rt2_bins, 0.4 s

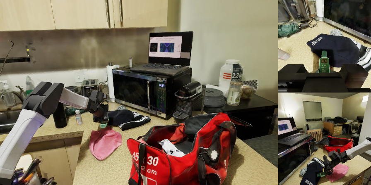R 536 314 48, 57 54 -62, 72 -69 6, 35. Camera 115 -529 561, 61 72 -34, 75 -65 -4

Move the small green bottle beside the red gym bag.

0 110 96 132 130 129 128 255
